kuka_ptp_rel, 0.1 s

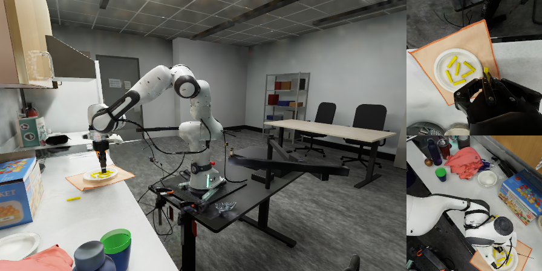R joints 45 26 -76 -127 34 129 -36, 469 -252 204, -1 0 -100, 27 96 -1, 9. Camera 811 850 612, -68 -70 -21, -71 70 0

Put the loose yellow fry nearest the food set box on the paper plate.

PTP_REL {A1 -3.07, A2 0.37, A3 1.47, A4 1.24, A5 0.01, A6 -0.27, A7 -2.35}
GRIP(0.2)
